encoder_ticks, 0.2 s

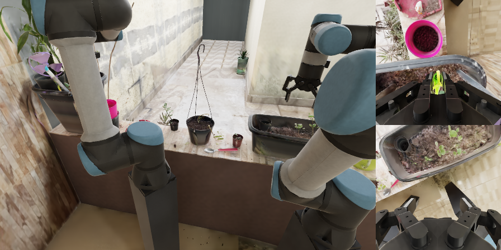R joints -204 -117 116 -88 -91 18, 300 -196 355, -2 -1 -100, -34 -94 1, 85. L joints -193 -76 93 -109 -83 135, 320 830 321, -6 10 -99, -100 3 6, 17. Camera -499 12 712, 80 25 -55, 29 -96 0
-270,718,3366,1047,1017,2249,85,-152,1183,3111,808,1100,3581,17

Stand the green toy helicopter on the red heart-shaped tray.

-270,718,3366,1047,1017,2249,85,-215,1166,3050,866,1117,3501,0
